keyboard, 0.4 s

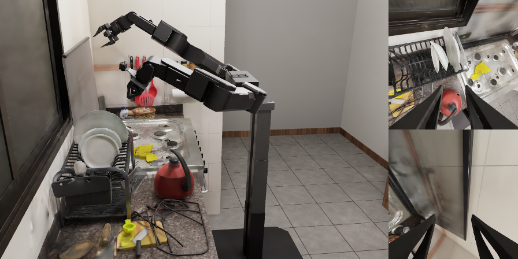R -510 266 2110, -84 54 5, -54 -84 5, 63. L -263 416 1573, -56 77 31, 23 -22 95, 40. Base. Camera 858, 0 34 94, 100 0 0

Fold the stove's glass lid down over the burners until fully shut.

R> a12 r8 s27 i2 q1 j7 L> a2 r3 s2 x1
